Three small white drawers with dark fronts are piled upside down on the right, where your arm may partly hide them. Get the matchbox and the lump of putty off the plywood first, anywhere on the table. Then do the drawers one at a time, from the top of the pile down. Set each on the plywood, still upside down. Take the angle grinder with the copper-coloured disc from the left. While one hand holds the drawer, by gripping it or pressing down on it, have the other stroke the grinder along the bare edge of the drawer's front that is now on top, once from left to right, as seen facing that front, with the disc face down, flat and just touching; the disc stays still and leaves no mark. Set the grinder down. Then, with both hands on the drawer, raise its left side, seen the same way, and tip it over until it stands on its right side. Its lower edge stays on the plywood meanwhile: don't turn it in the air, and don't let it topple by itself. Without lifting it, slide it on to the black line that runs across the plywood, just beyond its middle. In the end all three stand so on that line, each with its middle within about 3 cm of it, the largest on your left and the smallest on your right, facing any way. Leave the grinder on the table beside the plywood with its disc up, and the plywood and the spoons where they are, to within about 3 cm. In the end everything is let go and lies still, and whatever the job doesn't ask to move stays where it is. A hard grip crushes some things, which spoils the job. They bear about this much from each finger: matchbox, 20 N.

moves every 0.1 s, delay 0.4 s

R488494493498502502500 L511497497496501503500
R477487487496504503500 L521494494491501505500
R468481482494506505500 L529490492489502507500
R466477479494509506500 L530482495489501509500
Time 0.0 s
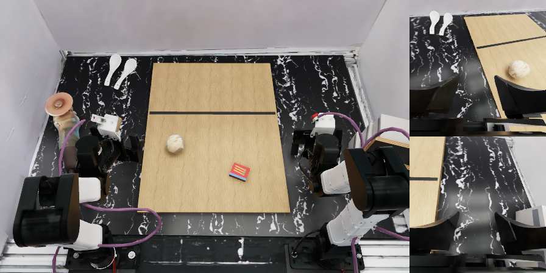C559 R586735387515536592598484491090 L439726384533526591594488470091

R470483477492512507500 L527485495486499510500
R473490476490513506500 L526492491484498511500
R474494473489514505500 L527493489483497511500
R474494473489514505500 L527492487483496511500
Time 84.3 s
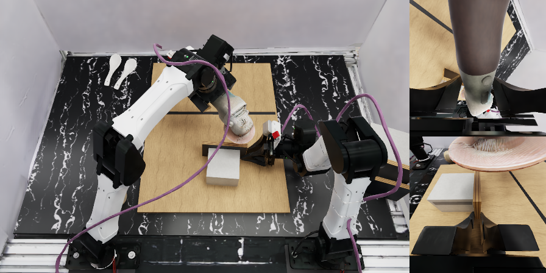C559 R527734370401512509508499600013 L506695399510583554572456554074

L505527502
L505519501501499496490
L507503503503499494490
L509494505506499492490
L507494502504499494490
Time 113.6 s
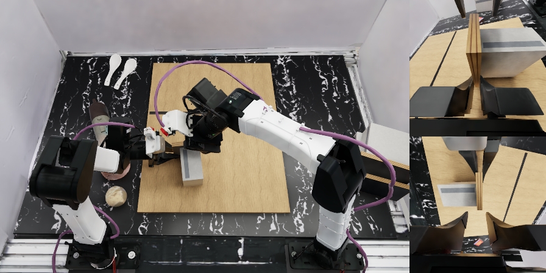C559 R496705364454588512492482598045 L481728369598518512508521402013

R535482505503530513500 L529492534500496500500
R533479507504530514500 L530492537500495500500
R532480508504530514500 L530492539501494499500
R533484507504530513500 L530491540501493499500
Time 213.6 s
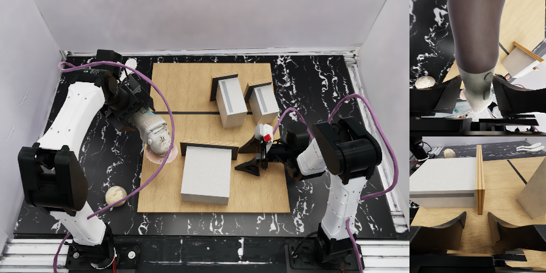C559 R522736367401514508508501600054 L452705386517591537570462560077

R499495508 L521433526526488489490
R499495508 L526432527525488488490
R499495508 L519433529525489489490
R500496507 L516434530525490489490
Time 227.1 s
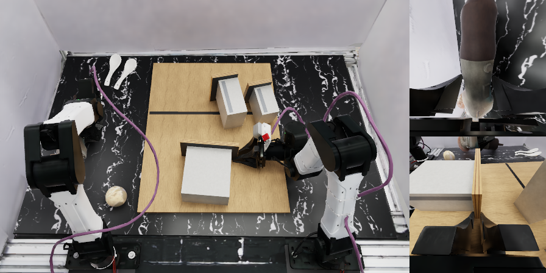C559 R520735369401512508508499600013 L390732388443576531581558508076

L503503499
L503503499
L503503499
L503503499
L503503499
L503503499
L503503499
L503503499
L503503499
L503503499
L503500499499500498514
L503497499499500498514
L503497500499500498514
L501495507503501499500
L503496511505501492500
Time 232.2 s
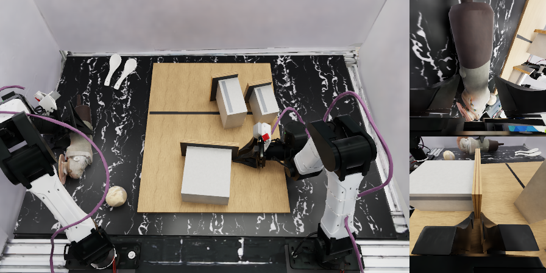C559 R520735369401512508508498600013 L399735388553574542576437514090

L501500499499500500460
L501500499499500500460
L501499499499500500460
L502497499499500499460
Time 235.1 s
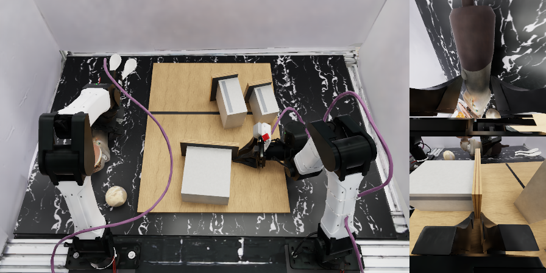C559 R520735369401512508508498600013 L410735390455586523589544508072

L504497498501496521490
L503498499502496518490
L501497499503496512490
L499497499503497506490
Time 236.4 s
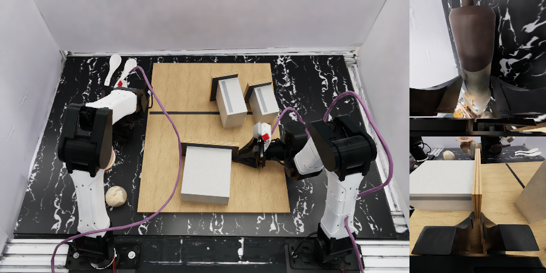C559 R520735369401512508508498600013 L413735390429567520569572508072

L499499501
hold
L499499501501500500519
L499499501501500500519
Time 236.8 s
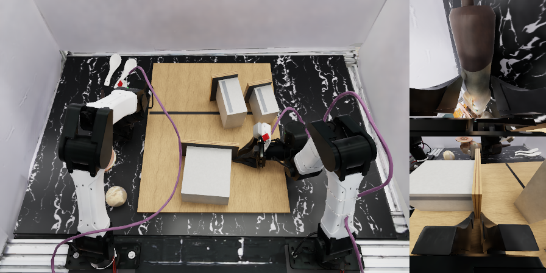C559 R520735369401512508508498600013 L413735390428566520569572509072

L499499501501500500518
L502504501500501497500
L503505501499502496500
L503506501499502496500
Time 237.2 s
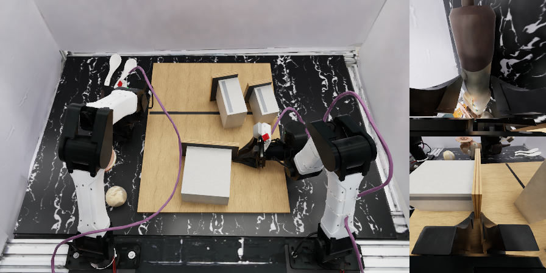C559 R520735369401512508508498600013 L412734390427565520567573510079

L502505501499502497500
L503503501499502497500
L502502501499502497500
L513496498499502497500
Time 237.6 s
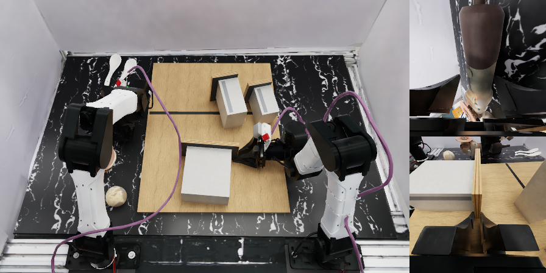C559 R520735369401512508508498600013 L412733390425563519566574512088

L524491495499502497500
L535484492499503496500
L542477490498504497500
L537468489497509497500
L531462489496513496500
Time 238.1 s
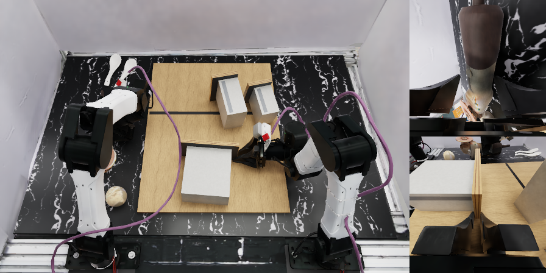C559 R520735369401512508508498600013 L412733390425564520566574511088

L522457489494518496500
L518453492494522495500
L516454493493525496500
L516459492491527496500
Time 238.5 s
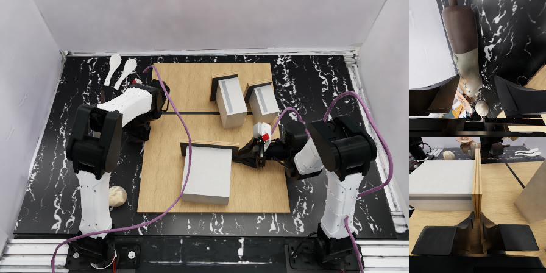C559 R520735369401512508508498600013 L425732389432570523572569506090

L516463491490528497500
L517465491490528497500
L518465492491528497500
L519465493493528496500
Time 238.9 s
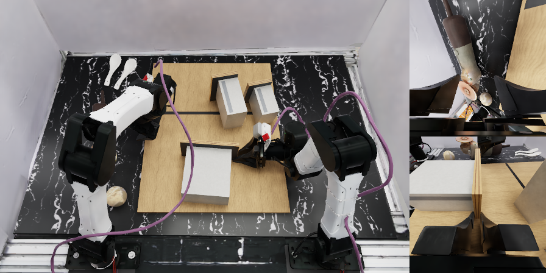C559 R520735369401512508508498600013 L435723387445578531580560492090

L520465495494528495500
L520466495495528495500
L521468495495528495500
L522471494495528495500
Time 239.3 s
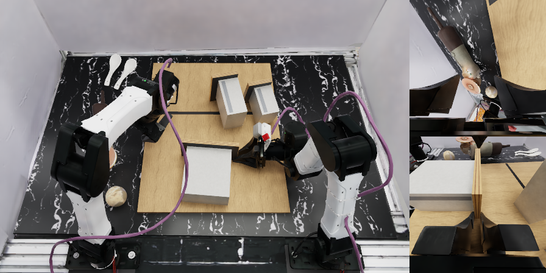C559 R520735369401512508508498600013 L443717384463586534579549464090

L523474493495528494500
L523476493495529494500
L524477493496529493500
L524479494496529493500
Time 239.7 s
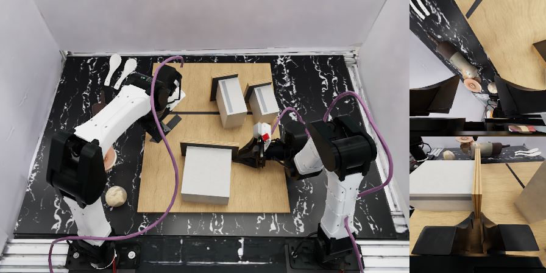C559 R520735369401512508508498600013 L452712382480592535573538442090

L526480493496529492500
L526482493497529492500
L527485493496529492500
L527488493496529492500
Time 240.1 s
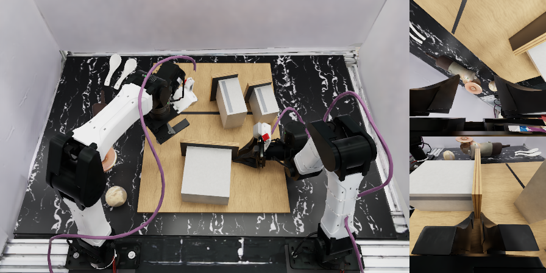C559 R520735369401512508508498600013 L461710380498595530560525424090

L528489493496529492500
L529493493495529492500
L520497495496522496500
L519499495496521496500
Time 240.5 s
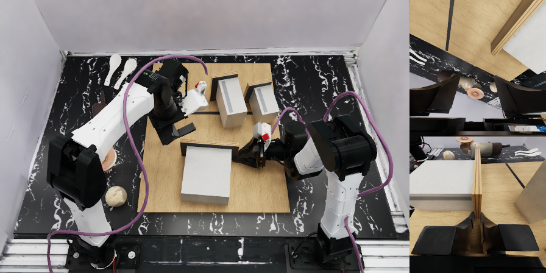C559 R520735369401512508508498600013 L470707378515596523542515410090

L516498495497519497500
L517496496497519496500
L512496497498515498500
L510497497498514498500
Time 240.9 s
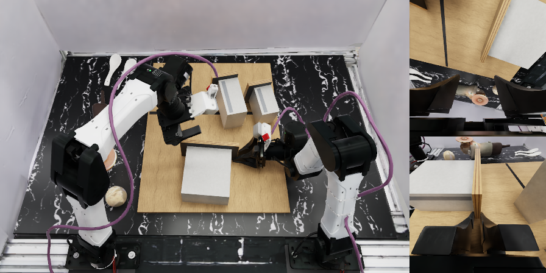C559 R520735369401512508508498600013 L478706376529595513523507403090

L508498497499513499500
L509497497499513499500
L509497498499513499500
L509497498499512498500
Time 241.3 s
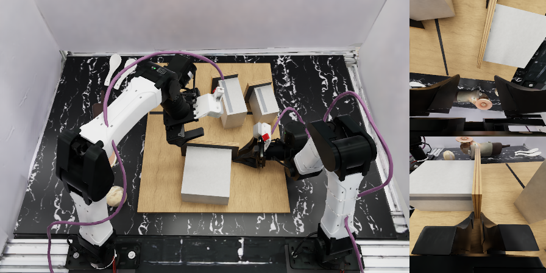C559 R520735369401512508508498600013 L483706374535593506510502401090

L508498497499512498500
L505498497499510499500
L503497498500508500500
L501497500501506501500
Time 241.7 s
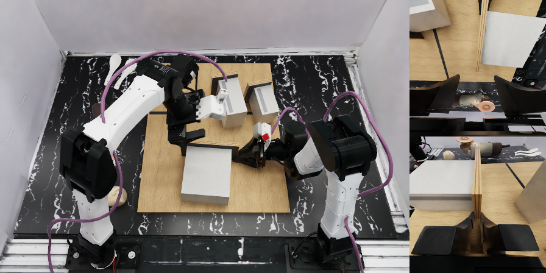C559 R520735369401512508508498600013 L486706373539592501502500400090

L500497500501505501500
L500497500501504502500
L500497500501504502500
L499498500501503502500
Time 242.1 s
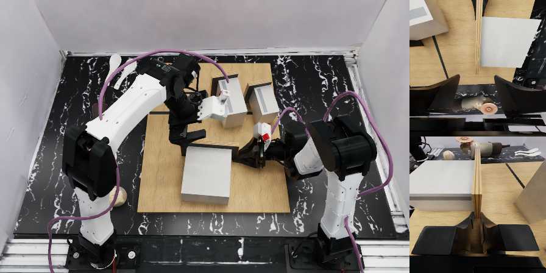C559 R520735369401512508508498600013 L488706373541591497497498400090

L498500500
L497501500
L498501501
L498500502
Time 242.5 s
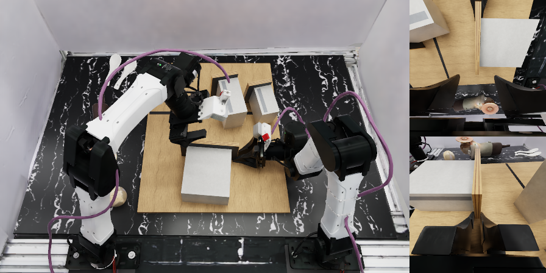C559 R520735369401512508508498600013 L489705373541591496495498400090

L498500502
L498500502
L499500502
hold
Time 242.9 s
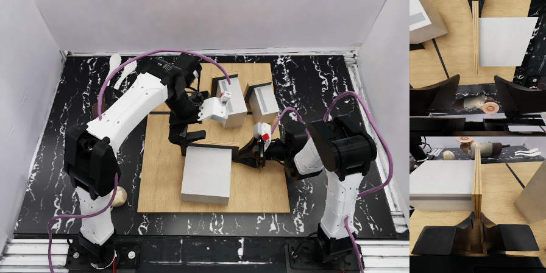C559 R520735369401512508508498600013 L489705372540591495492498400090

hold
hold
hold
L510511499500500499460
L519520499500501499460
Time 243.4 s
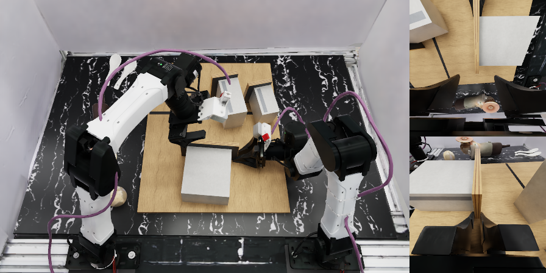C559 R520735369401512508508498600013 L488705373539592496492499400090

L524526498500501499463
L522531497499500500489
L517530499499498500493
L512525501
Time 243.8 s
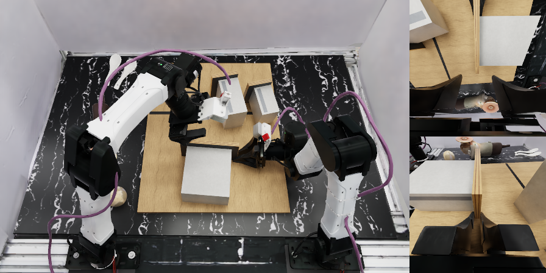C559 R520735369401512508508498600013 L489705373540592496492500400065

L510521502
L507515501
L505515500
L504515499
